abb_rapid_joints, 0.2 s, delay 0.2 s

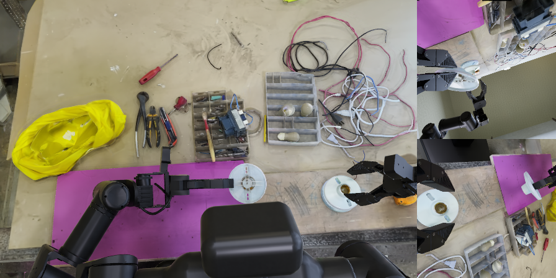R joints 52 -44 -50 -129 -12 21 81, 267 -369 146, 20 56 -81, 94 -34 0, 67. L joints -4 43 -23 -111 94 55 -18, 298 -18 144, 1 -98 -19, -34 -18 92, 9. Camera -2 58 1188, 39 -2 -92, -8 -100 -1
T_ROB_R: MoveAbsJ [52.3,-44.0,-50.2,-129.1,-12.5,20.6,81.4], vmax, fine, tool0;
T_ROB_R: g_MoveTo 67.2;
T_ROB_L: MoveAbsJ [-4.5,43.0,-23.5,-111.1,94.3,54.9,-17.8], vmax, fine, tool0;
T_ROB_L: g_MoveTo 9.3;

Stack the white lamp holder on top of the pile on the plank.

T_ROB_R: MoveAbsJ [48.5,-44.7,-45.1,-127.6,-17.3,17.4,81.4], vmax, fine, tool0;
T_ROB_R: g_MoveTo 68.2;
T_ROB_L: MoveAbsJ [-2.2,44.7,-27.5,-117.0,51.9,30.2,-44.7], vmax, fine, tool0;
T_ROB_L: g_MoveTo 0.0;
